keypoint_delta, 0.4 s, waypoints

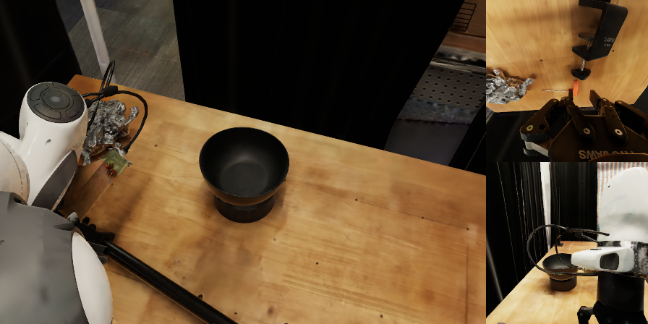R -367 749 498, -37 91 19, -46 0 -89, 34. Camera 834, 0 79 61, 100 0 0

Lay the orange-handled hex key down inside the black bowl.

R470541515490498496497498503
